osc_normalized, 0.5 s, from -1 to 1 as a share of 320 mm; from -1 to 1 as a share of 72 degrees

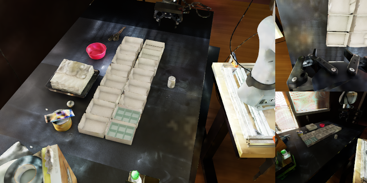R 401 -387 188, -1 0 -100, 96 -29 -1, 88. Camera 580 717 916, -1 -65 -76, -100 1 0

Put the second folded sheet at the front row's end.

done
